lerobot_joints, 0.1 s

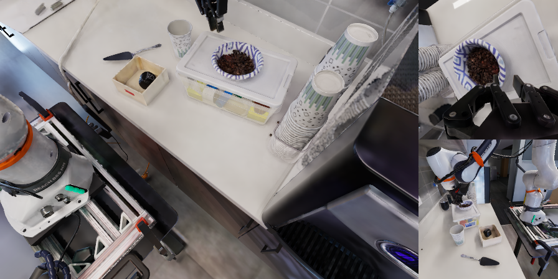R joints 18 16 -14 -115 -25 119 32, 561 -26 212, -11 -44 -89, 18 87 -45, 31. Camera 128 -406 636, 33 32 -89, 68 -73 -1
{"j1.pos": 17.7, "j2.pos": 15.9, "j3.pos": -14.0, "j4.pos": -115.4, "j5.pos": -25.1, "j6.pos": 119.3, "j7.pos": 31.5, "grip.pos": 34}

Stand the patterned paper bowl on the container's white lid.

{"j1.pos": 18.8, "j2.pos": 9.4, "j3.pos": -14.0, "j4.pos": -119.7, "j5.pos": -25.9, "j6.pos": 117.0, "j7.pos": 31.9, "grip.pos": 34}
